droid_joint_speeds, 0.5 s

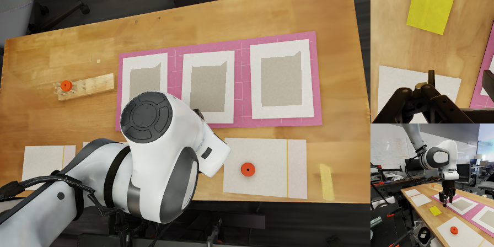R joints 9 13 -18 -141 3 152 70, 466 -78 85, -3 -2 -100, 99 15 -4, 57. Camera 425 -196 706, 15 26 -95, 2 -96 -26

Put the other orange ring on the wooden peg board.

[-0.24, -0.01, -0.13, -0.05, 0.05, 0.04, -0.42, 0.33]
